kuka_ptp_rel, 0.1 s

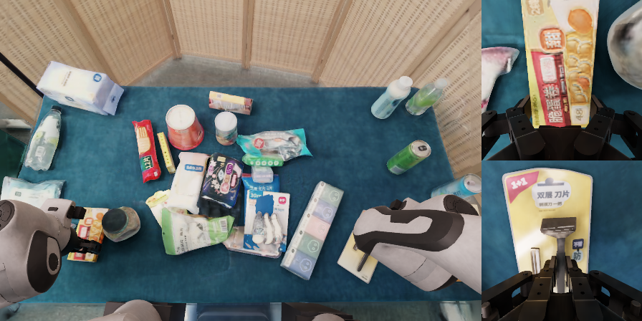R joints 16 2 -42 -171 6 164 -46, 242 -376 30, -12 7 -99, -51 -86 0, 10. L joints 21 1 27 -176 24 173 -19, 188 427 29, -8 0 -100, -3 -100 1, 68. Camera 147 2 851, 38 1 -93, 6 -100 2

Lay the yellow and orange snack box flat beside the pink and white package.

R: GRIP(0.0)
L: PTP_REL {A1 1.36, A2 0.00, A3 -1.18, A4 0.12, A5 0.72, A6 -0.14, A7 -0.53}
L: GRIP(68.3)
